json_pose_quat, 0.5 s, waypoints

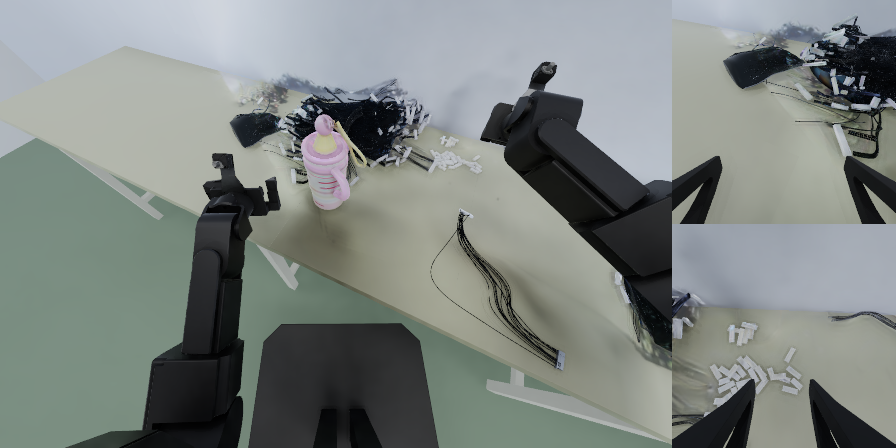R 650 -357 121, 66 -28 -70, -39 -92 0, 43. L 558 218 61, 94 -1 -34, -1 -100 3, 99. Base. Camera 218 24 446, 50 0 -86, -1 -100 0
{"right": {"position": [0.650, -0.357, 0.121], "rotation": [0.075, 0.904, -0.184, 0.379], "gripper": 0.043}, "left": {"position": [0.558, 0.218, 0.061], "rotation": [0.013, 0.818, 0.006, 0.575], "gripper": 0.099}, "base": [0.000, 0.000, 0.000]}

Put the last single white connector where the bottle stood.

{"done": true}
